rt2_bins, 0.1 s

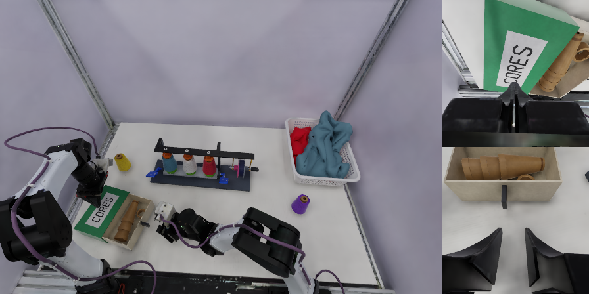R 203 173 41, 26 91 -32, 96 -27 2, 37. L 252 401 108, 0 0 -100, 2 -100 0, 0. Camera -73 -54 849, 63 3 -77, 5 -100 0

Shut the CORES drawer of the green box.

0 127 129 128 128 129 129 154 128 128 128 128 128 128 255
